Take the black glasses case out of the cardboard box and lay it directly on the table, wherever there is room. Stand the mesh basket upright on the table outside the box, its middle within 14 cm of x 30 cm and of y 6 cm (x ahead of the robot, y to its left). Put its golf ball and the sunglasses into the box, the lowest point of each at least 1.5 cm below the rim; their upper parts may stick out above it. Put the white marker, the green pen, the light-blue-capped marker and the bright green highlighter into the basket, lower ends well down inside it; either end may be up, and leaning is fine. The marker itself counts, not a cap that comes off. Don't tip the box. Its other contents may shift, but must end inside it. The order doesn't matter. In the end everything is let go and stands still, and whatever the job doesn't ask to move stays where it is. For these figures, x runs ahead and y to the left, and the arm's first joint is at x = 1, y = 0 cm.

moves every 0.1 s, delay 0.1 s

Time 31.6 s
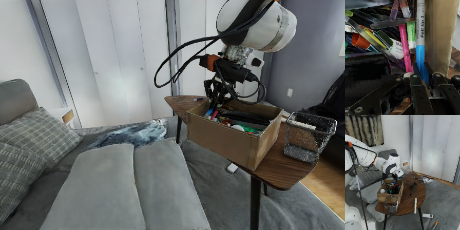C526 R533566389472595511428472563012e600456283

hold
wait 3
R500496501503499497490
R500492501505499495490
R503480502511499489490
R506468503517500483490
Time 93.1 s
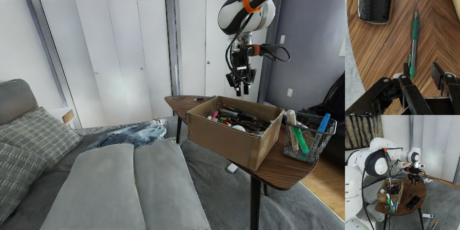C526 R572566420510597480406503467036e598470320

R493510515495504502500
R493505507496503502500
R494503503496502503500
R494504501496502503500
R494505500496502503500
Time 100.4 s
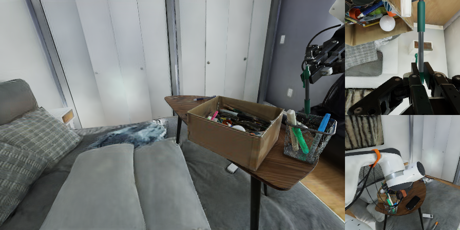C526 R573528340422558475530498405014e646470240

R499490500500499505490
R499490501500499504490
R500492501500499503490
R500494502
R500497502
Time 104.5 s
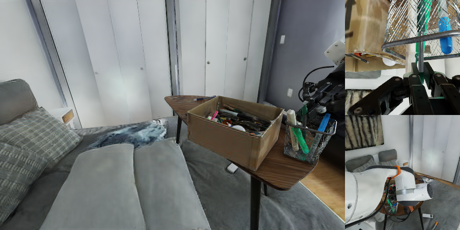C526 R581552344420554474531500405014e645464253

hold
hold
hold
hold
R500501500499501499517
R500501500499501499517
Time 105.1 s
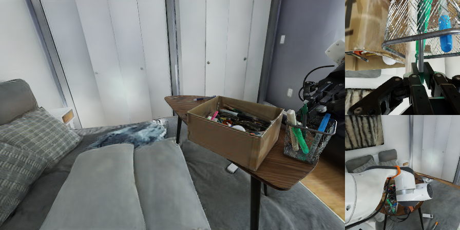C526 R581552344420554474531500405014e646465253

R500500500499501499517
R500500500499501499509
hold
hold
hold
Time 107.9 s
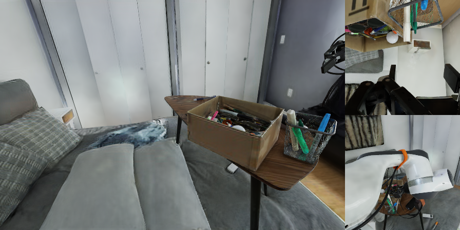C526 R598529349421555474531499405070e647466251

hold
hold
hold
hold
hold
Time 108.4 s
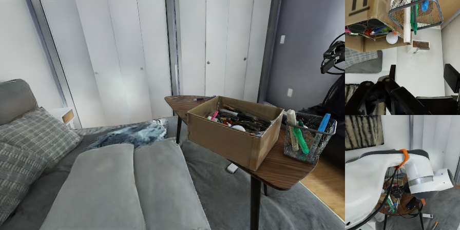C526 R598529349421555474531500405070e647466251

hold
hold
hold
hold
hold
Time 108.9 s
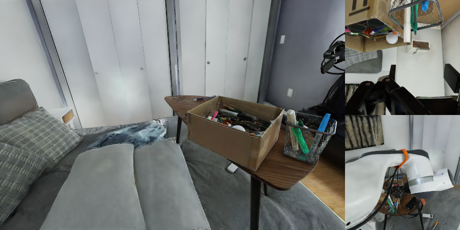C526 R598529349421555474532500405070e647466251

hold
hold
hold
hold
hold
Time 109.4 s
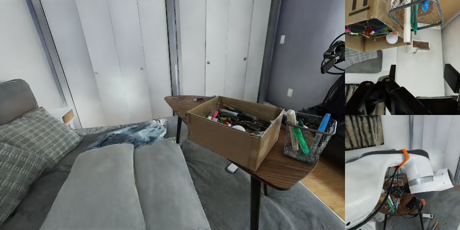C526 R598529349421555474532500405070e647466251

done
